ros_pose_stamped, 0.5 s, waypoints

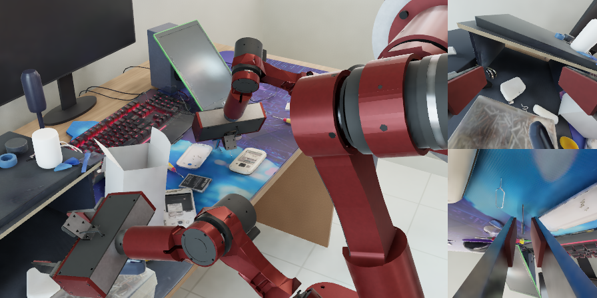R 513 -136 27, 44 -37 -82, 65 76 0, 17. L 467 432 147, 93 3 -38, 14 -95 28, 92. Camera -88 859 716, 44 -73 -52, -86 -51 0
right_pose: {position: {x: 0.5126, y: -0.1363, z: 0.0273}, orientation: {x: 0.328, y: 0.895, z: -0.105, w: 0.283}}
right_gripper: {position: 0.0171}
left_pose: {position: {x: 0.4670, y: 0.4317, z: 0.1466}, orientation: {x: 0.819, y: 0.138, z: 0.552, w: 0.076}}
left_gripper: {position: 0.0915}

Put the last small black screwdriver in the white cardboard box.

right_pose: {position: {x: 0.5126, y: -0.1363, z: 0.0233}, orientation: {x: 0.330, y: 0.894, z: -0.107, w: 0.282}}
right_gripper: {position: 0.0176}
left_pose: {position: {x: 0.4670, y: 0.4317, z: 0.1486}, orientation: {x: 0.819, y: 0.139, z: 0.552, w: 0.076}}
